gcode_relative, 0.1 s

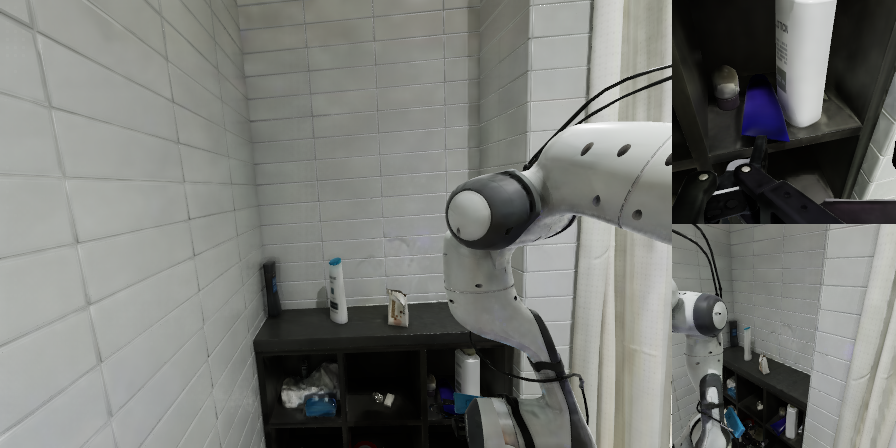R 491 -167 126, 67 -66 -33, -70 -71 0, 88. Camera 80 420 740, 89 -44 -13, -45 -89 -7

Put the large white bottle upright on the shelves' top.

G91 G1 X9.9 Y-10.2 Z-2.7 A0.0 B-0.1 C1.1 S88.4
